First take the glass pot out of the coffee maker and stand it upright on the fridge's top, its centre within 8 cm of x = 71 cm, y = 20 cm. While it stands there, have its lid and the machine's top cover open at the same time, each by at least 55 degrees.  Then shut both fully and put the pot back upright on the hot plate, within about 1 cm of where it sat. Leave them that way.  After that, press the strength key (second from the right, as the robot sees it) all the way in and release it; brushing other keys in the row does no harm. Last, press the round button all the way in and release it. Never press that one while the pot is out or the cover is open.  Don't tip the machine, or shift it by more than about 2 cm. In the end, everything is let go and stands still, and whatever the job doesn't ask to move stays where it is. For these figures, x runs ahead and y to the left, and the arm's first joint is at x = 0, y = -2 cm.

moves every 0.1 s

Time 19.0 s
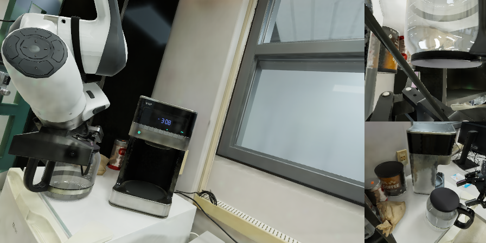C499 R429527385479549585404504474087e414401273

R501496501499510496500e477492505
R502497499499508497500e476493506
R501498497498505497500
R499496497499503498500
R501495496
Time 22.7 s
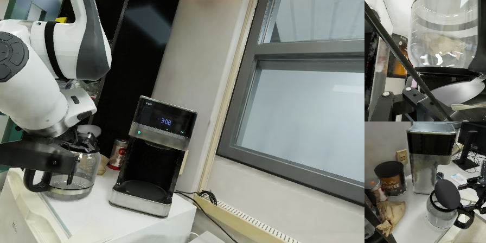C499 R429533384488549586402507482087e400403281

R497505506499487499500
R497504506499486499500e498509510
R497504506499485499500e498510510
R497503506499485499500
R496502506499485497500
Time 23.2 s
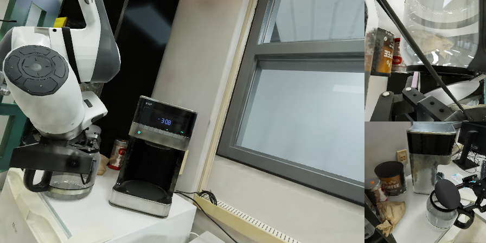C499 R428533386474549583406508466087e400405283

R496501506500484495500
R495498506502484493500
R495496505503483491500
R496491500503486492500e494500502
R496487495503488493500e492495498
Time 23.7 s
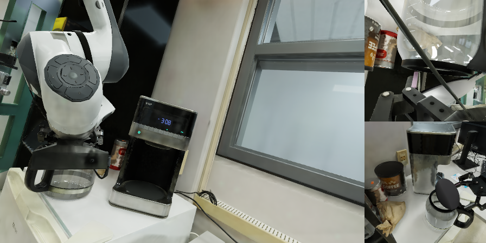C499 R427532387464549579413514452087e401406285

R495482490502490496500
R493478486501490498500
R491474480500490501500
R489469475499490503500
R487468473499492504500
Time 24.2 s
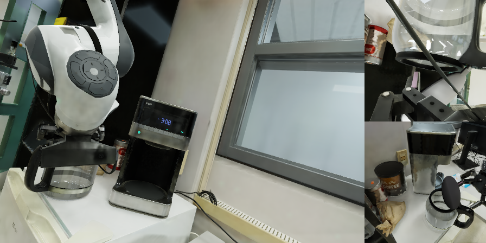C499 R426529383456551574421516441087e399405284

R486469472500494503500
R485472472500496503500
R484474472501498502500
R487478477
R489480483
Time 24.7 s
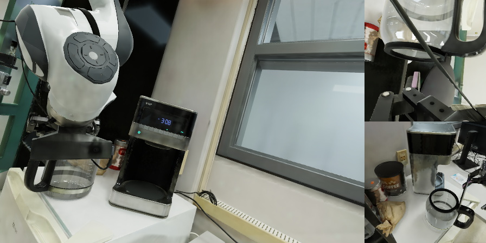C499 R424525376453551572422513439087e399400279

R492482488
R493484491
R498486498
R501488504
R508488506
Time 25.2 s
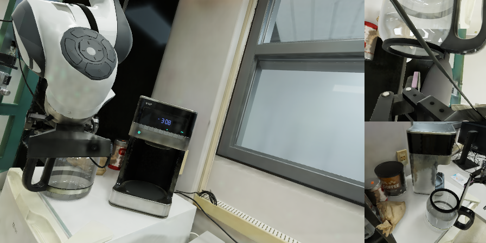C499 R423524375452551572422513439087e399399278

R515488507
R527482503
R537477498e508498495
R532480497
R538475500499505502460
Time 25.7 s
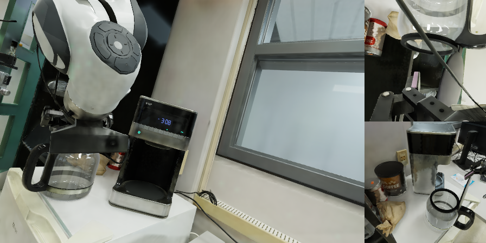C499 R433519375453550573422515439086e400399277

R541472504497509503460
R548465512495515504460
R555459516494520504460
R559456519493524503460
R560455521492526503460
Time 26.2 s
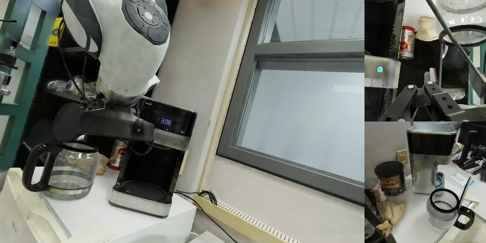C499 R449510379464553577412508453049e401397275

R559456521492526503460
R558458521492526504460
R550464518493523503469
R544470516494520502478
R528480511495513501487
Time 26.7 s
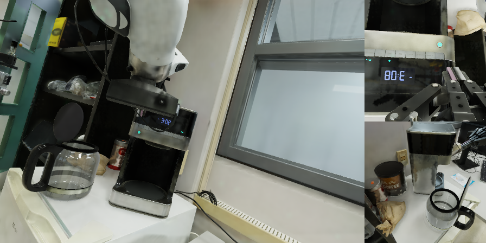C499 R469495386487558580401501483002e400396273

R517489506497508501500
R510495503498504500500
R507498501498503499500
R507499501498502499500
R506499502498502499500
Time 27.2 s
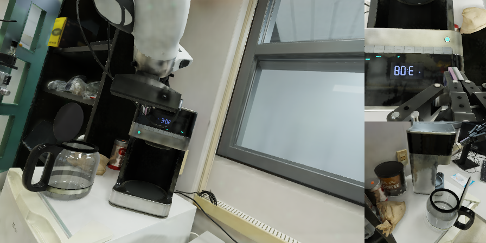C499 R472494387489560580401499487000e400396274

R505499502
R503499503
R502500502
R501501502
R500502501
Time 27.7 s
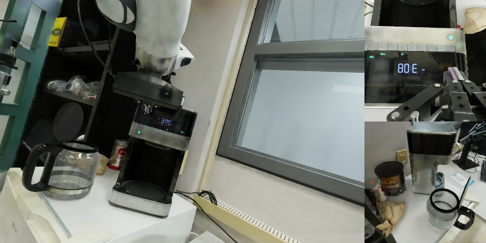C499 R473493388491560579401500488000e399396274

R500502501
hold
hold
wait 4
R500497508
R501494516500502500500
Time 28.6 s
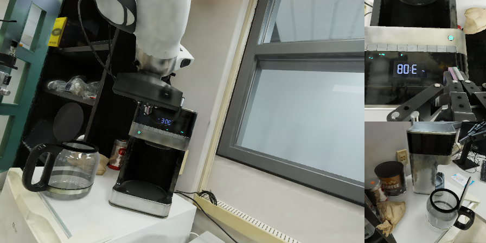C499 R473493388491560579401500488000e399396274

R501492522
R501492525500502500500
R501489519
R501487511
R502484506
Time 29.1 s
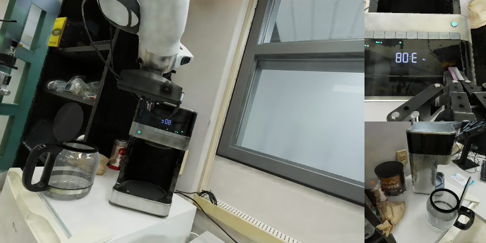C499 R472490394492561579400500490000e399397276

R501478506
R501473507
R499468507
R498462509504502500500
R496457511506503500500
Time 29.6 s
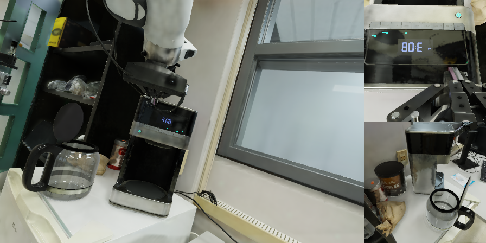C499 R474485395493562578400500491000e399397275

R494449515508503500500
R493443518509503501500
R493438524510504501500
R494436527511505501500
R495440534511505501500
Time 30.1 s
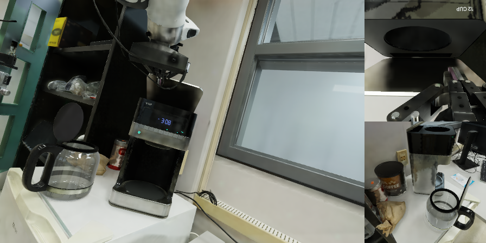C499 R473465404498554584400501497000e397395273

R495445539511505501500
R496458539509505501500
R498471537508504501500
R500483533506504501500
R502490527505503500500
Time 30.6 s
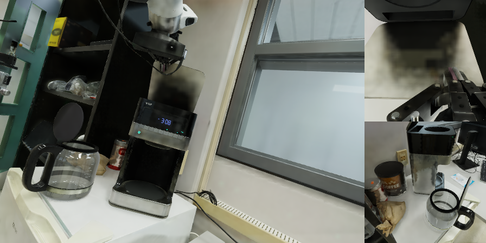C499 R471451415501546589400500501000e395396275

R503494523504503500500
R503494520503502500500
R502494517503502500500
R502494515503502500500
R502495514503502500500
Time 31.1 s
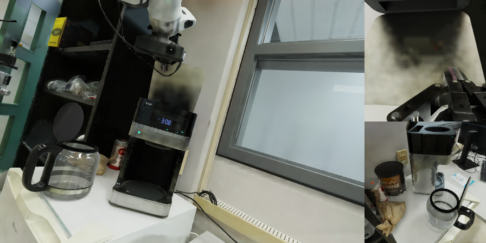C499 R471449422504543590400500504000e395399279

R502496514503501500500
R501496513503501500500
R502497510
R502498507
R502498505
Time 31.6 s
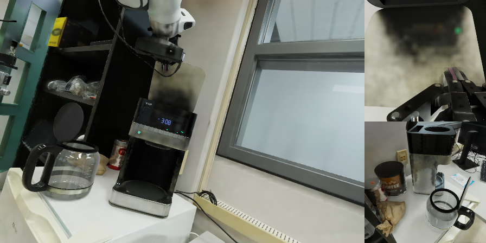C499 R471449425504542591400501504000e395401281

R502499504
R502499503
R502499502
R502499501
hold
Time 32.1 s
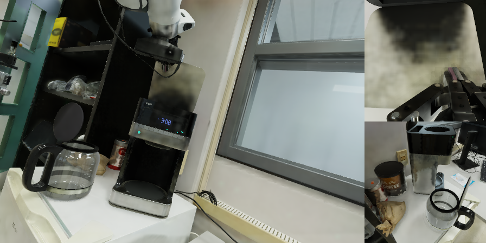C499 R471448426504541591400499505000e395401282

hold
hold
hold
hold
hold
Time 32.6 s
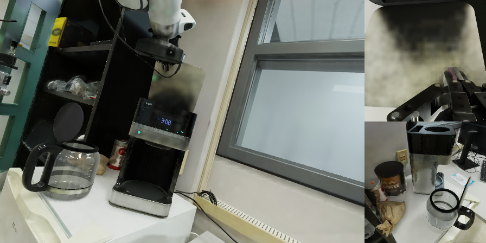C499 R471448426505541591400500505000e396401281

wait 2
R499505488498499500500
R499510475497498501500
R499517462495496501500
R496521452493495502500
R491515457494494502500
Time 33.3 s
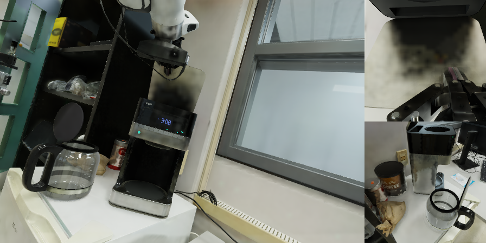C499 R475452421506544590400502505000e396400280

R487518456494494503500
R484522455494493503500
R483524457494493503500
R483529457493492503500
R483532457493492503500
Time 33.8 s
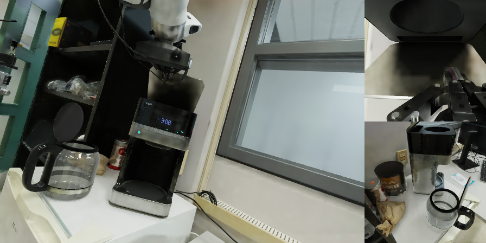C499 R476462408502550586400502501000e396396275

R483525464494493503500
R484527466495493502500
R484528468495493502500
R484528470494493502500
R484525472494493503500
